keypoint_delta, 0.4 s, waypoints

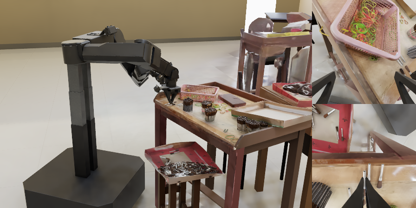R 83 667 1868, 0 100 0, -52 0 85, 2. L 85 630 2046, 72 63 -30, -5 -37 -93, 99. Camera 695, 0 34 94, 100 0 0

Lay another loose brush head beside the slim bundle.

R501511498496500504502500496 L500500500500502504500498496
